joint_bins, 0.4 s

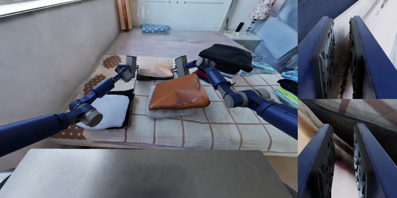R joints -25 85 75 -27 36 46 61, 859 -222 54, 70 27 -66, -60 -27 -75, 11. L joints -142 -112 116 -37 20 34 -122, 866 95 85, 85 -23 -46, 45 -13 89, 9. Torso joints 139. Base. Camera 116 0 539, 65 -1 -76, 0 -100 2

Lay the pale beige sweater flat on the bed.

132 125 126 117 130 140 136 31 125 130 129 114 112 138 142 27 128 128 128 128
